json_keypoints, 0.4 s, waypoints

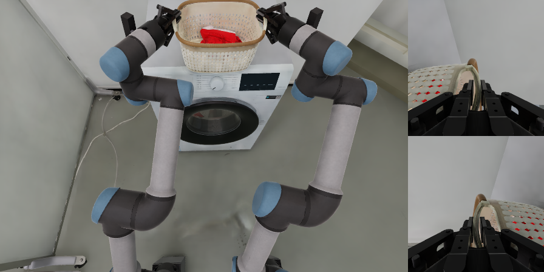R 852 -155 1019, 83 54 -13, -8 -12 -99, 10. L 853 127 1020, 84 -53 -13, 9 -10 99, 11. Camera 224 58 1468, 41 -1 -91, -4 -100 0
{"right": {"points": [751.7, -218.9, 1035.1, 853.0, -152.8, 1034.3, 850.6, -156.4, 1004.3]}, "left": {"points": [752.0, 190.5, 1035.6, 854.1, 125.6, 1035.4, 851.4, 128.7, 1005.1]}}

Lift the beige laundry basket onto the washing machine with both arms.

{"right": {"points": [750.5, -217.5, 1036.4, 852.4, -150.7, 1043.9, 849.2, -156.0, 999.2]}, "left": {"points": [751.9, 190.4, 1035.6, 854.8, 124.8, 1042.8, 850.8, 129.4, 997.7]}}
